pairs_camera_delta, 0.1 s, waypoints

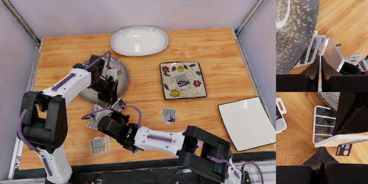R -91 99 805, -35 -41 84, 54 -83 -17, 0. L -101 53 805, 53 38 76, 80 8 -60, 0. Camera 795, 0 -40 -91

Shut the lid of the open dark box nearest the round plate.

R: position x=+2 y=+2 z=+1 rotation rx=-0.9 ry=-0.3 rz=+0.3 | L: position x=-4 y=-5 z=+1 rotation rx=+2.1 ry=-0.7 rz=+0.3
